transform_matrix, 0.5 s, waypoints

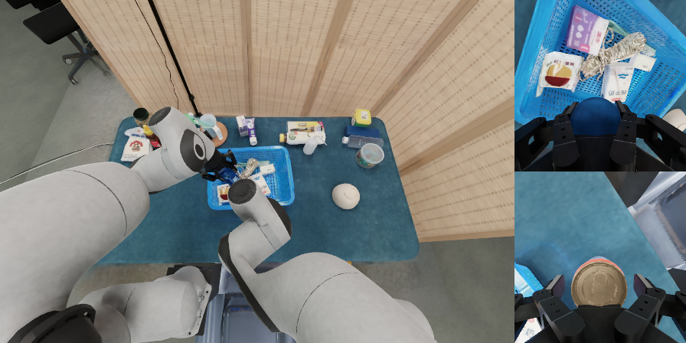R 228 -23 117, -11 -19 -98, -88 48 1, 85. L 401 119 185, -6 -40 -92, 59 -75 28, 44. Camera 134 -1 871, 38 2 -92, 6 -100 1
right matrix: -0.463 -0.879 -0.110 0.228 -0.858 0.476 -0.191 -0.023 0.221 0.006 -0.975 0.117; gripper: 0.085
left matrix: 0.804 0.592 -0.063 0.401 0.524 -0.754 -0.395 0.119 -0.282 0.285 -0.916 0.185; gripper: 0.044

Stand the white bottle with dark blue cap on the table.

right matrix: -0.437 -0.893 -0.106 0.231 -0.872 0.449 -0.193 -0.023 0.220 0.008 -0.975 0.171
left matrix: 0.998 0.055 -0.041 0.346 0.025 -0.849 -0.528 0.149 -0.064 0.526 -0.848 0.198; gripper: 0.004
